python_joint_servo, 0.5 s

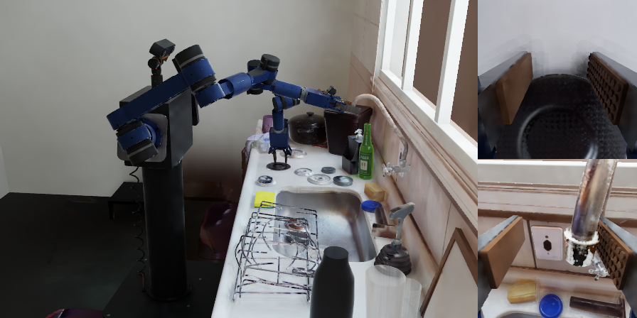R joints 30 61 -80 49 62 80, 680 -50 390, 95 19 -26, 19 -98 0, 54. L joints 0 34 -102 95 -95 34, 393 416 17, 3 41 -91, 100 -7 1, 43. Torso joints 0. Base. Camera 571 -1697 790, -16 92 -34, 98 18 0
right.servo_j([0.530, 1.073, -1.405, 0.853, 1.081, 1.391])
right.gripper.move(0.054)
left.servo_j([0.000, 0.597, -1.772, 1.659, -1.654, 0.592])
left.gripper.move(0.043)
torso.move(0.000)
base.move(0.000, 0.000, 0.000)

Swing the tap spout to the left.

right.servo_j([0.544, 1.358, -1.089, 0.857, 1.162, 1.398])
right.gripper.move(0.055)
left.servo_j([-0.027, 0.809, -1.587, 1.535, -1.723, 0.303])
left.gripper.move(0.044)
